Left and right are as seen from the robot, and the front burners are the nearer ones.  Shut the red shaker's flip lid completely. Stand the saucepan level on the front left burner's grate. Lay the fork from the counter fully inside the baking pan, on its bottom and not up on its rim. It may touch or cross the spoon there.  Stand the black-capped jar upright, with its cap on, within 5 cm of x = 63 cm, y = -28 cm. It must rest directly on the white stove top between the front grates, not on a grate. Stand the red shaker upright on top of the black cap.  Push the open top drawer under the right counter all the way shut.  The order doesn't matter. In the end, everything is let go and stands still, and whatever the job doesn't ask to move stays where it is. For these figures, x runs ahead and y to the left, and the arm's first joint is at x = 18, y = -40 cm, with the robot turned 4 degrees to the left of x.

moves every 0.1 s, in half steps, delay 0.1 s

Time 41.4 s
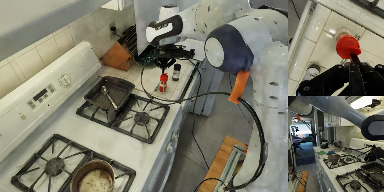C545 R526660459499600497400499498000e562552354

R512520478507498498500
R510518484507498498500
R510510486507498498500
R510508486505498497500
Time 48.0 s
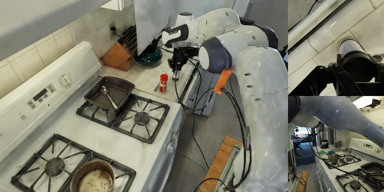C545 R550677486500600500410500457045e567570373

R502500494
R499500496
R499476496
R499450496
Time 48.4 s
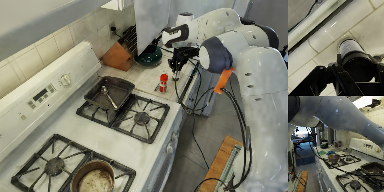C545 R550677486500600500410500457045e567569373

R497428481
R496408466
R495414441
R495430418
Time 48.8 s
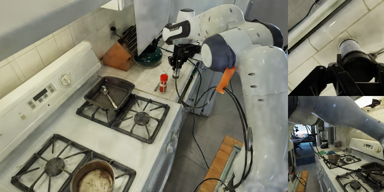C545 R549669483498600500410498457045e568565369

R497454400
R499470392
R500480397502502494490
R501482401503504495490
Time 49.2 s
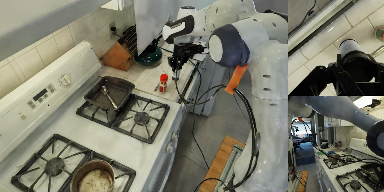C545 R547665471498600498411497455045e569556361

R501480403503506495490
R496478406505506495490
R491476407505508495490
R484476411505508495490
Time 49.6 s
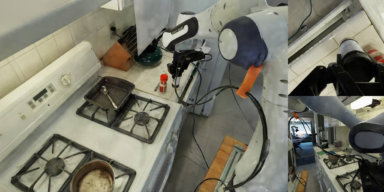C545 R545666456498600497411497454045e570548352

R479476414505508495490
R473476421507506498490
R468476424507506498490
R461476426507506498490
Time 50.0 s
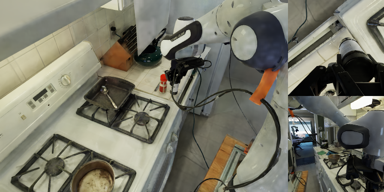C545 R540666441499600497411497454045e572542343

R457474429507508498490
R453474434507508498490
R451474435507508498490
R450476437507508498490
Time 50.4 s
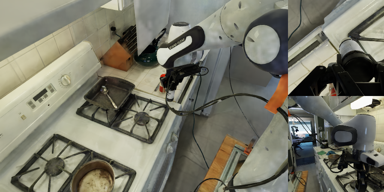C545 R533666428499600497411498454045e573539335

R452476440507508498490
R451476442507508498490
R449476441507506498490
R451476444506506500490
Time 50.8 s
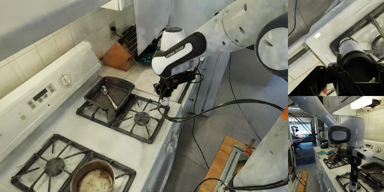C545 R525666416500600497411498454045e575536329

R449476443506508500490
R449476443506508500490
R448476445506508500490
R446476445506508500490
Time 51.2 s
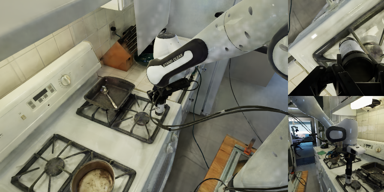C545 R517666404500600496411498454045e576535325

R445476442506508500490
R444476444506508500490
R442476444508508500490
R442476446508508500490
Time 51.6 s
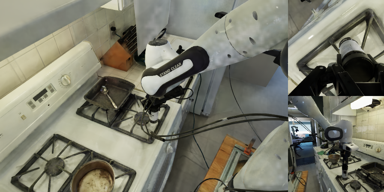C545 R510665392500600496411498454045e576534320

R442476446508508500490
R440478445506506500490
R438478445506506500490
R439478447506508502490
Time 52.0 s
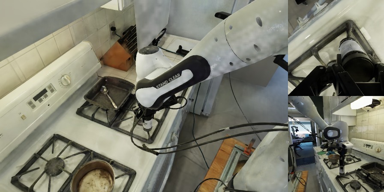C545 R502665380500600497411499454045e577534317

R438478445506508502490
R436476444506508502490
R434476444506508502490
R434484444506508502490
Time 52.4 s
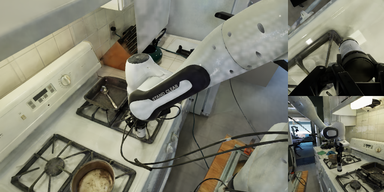C545 R494666369501600497411500454045e576534315

R437490448506508502490
R450490470503508503490
R457506483503508503490
R462518494503508503490
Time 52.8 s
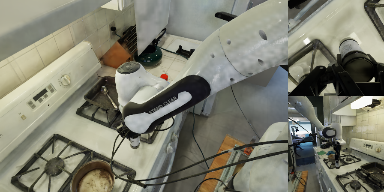C545 R488666359501600498412500453045e574534314

R464524497504508501490
R465528501502508501490
R467524508502508501490
R468520512504508501490
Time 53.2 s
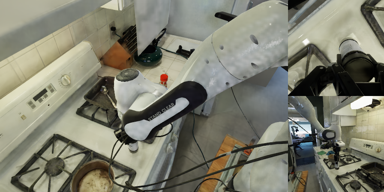C545 R487670356501600498411500454045e572534315

R469516515504508501490
R472514513504508501490
R472508513504506501490
R472508513504506501490
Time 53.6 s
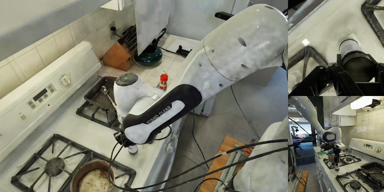C545 R487674356501600498411500454045e569535317

R472508513504506501490
R472506513504508501490
R474502514504508501490
R473496516504506501490
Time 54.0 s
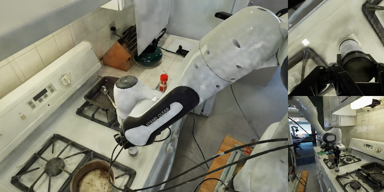C545 R486676356501600498411500454045e568535318

R473494516504506501490
R473492516503506503490
R473492516503506503490
R476492514502506501490
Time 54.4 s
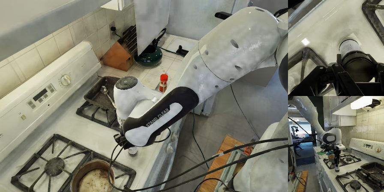C545 R486676356500600499411500455045e567536318

R480494511
R488498507
R497500503
hold
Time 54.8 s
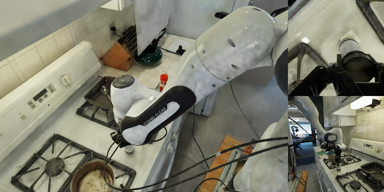C545 R483676358499600500410499457045e566536319

R506500500
R506498500
R504498499
R502498499
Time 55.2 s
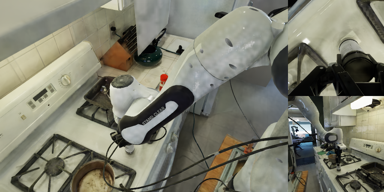C545 R483676358500600499410500457045e566536319

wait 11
R502504501
R502510501
R502516501
R502524501
R500524500
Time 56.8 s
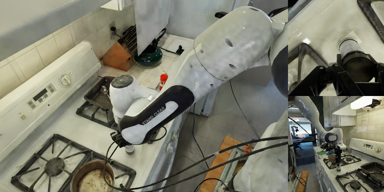C545 R483676358501600499410500457045e566536319

R498522499
R496518501501500502527
R496516501501500502527
R494516500501502504527
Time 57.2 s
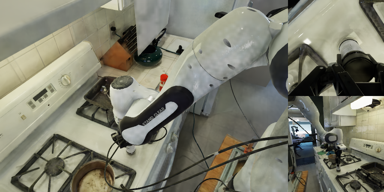C545 R484677358501600500410501456048e565536320

R496516499499502502521
R499514498499502502512
R501510498
R500504500
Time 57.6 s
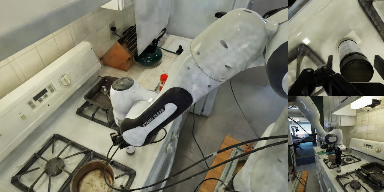C545 R483679358500600500410500457072e564537320

hold
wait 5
R500472500
R501448498
R501420498
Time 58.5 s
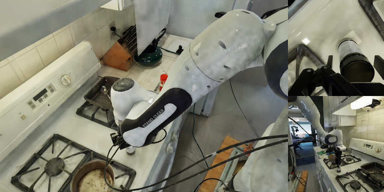C545 R483678358499600500410499457072e566536319

R505400497
R510390501
R513390505
R526408526497496497500
